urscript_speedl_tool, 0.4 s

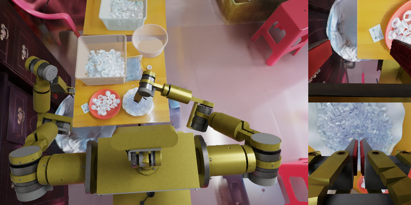R -96 1214 440, -22 98 2, -42 -8 -90, 4. L -486 1105 416, -2 100 -3, 100 2 7, 83. Camera 1286, 0 94 33, 100 0 0

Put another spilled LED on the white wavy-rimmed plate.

speedl(in_tool([-0.028, -0.009, -0.007, -0.01, -0.03, 0.05]), a=5) # right
rq_move(255) # right
speedl(in_tool([0.000, 0.000, 0.000, 0.00, 0.00, 0.00]), a=5) # left
rq_move(0) # left
